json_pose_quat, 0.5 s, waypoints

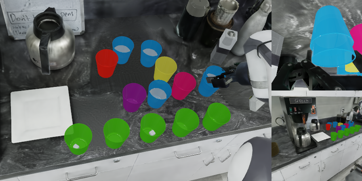R 641 -364 104, 55 27 -79, -43 90 0, 74. Camera 178 164 854, 49 -26 -83, -24 -96 15
{"arm": {"position": [0.641, -0.364, 0.104], "rotation": [0.316, -0.208, 0.923, 0.073], "gripper": 0.074}}

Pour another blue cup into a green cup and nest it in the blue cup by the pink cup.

{"arm": {"position": [0.641, -0.368, 0.097], "rotation": [0.328, -0.188, 0.923, 0.068], "gripper": 0.035}}
